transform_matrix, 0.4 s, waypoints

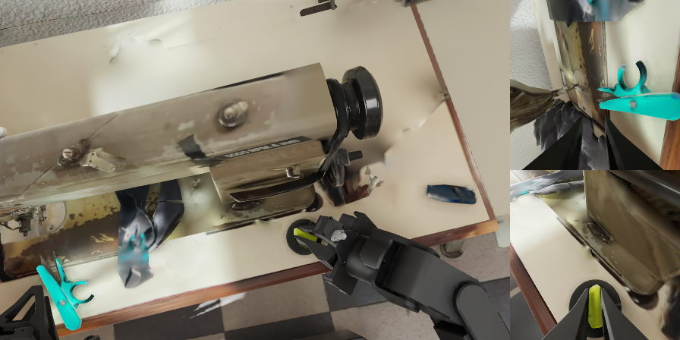R 427 -74 24, 49 63 -61, 78 -62 0, 12. L 409 307 57, 81 -4 -59, -58 7 -81, 22. Camera 371 13 677, 25 -5 -97, -19 -98 0
right matrix: 0.379 0.785 0.490 0.427 0.475 -0.620 0.625 -0.074 0.794 -0.004 -0.607 0.024; gripper: 0.012
left matrix: -0.078 -0.583 0.808 0.409 -0.996 0.072 -0.044 0.307 -0.033 -0.809 -0.587 0.057; gripper: 0.022

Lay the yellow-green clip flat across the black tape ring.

right matrix: 0.374 0.784 0.496 0.428 0.477 -0.621 0.622 -0.075 0.795 0.003 -0.606 0.036; gripper: 0.038
left matrix: -0.079 -0.584 0.808 0.409 -0.996 0.073 -0.044 0.307 -0.033 -0.808 -0.588 0.056; gripper: 0.024
